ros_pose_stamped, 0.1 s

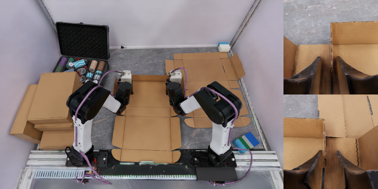R 418 -137 31, 94 -3 -33, -2 -100 4, 25. L 432 130 21, 95 0 -33, -1 -100 -3, 25. Camera -110 12 852, 49 3 -87, 1 -100 -3
right_pose: {position: {x: 0.4180, y: -0.1371, z: 0.0314}, orientation: {x: 0.817, y: 0.006, z: 0.576, w: 0.022}}
right_gripper: {position: 0.0248}
left_pose: {position: {x: 0.4323, y: 0.1303, z: 0.0207}, orientation: {x: -0.814, y: 0.014, z: -0.580, w: 0.009}}
left_gripper: {position: 0.0254}

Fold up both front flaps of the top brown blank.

right_pose: {position: {x: 0.3981, y: -0.1313, z: 0.0473}, orientation: {x: 0.822, y: -0.004, z: 0.569, w: 0.010}}
right_gripper: {position: 0.0251}
left_pose: {position: {x: 0.4111, y: 0.1286, z: 0.0379}, orientation: {x: -0.819, y: 0.013, z: -0.574, w: 0.000}}
left_gripper: {position: 0.0250}
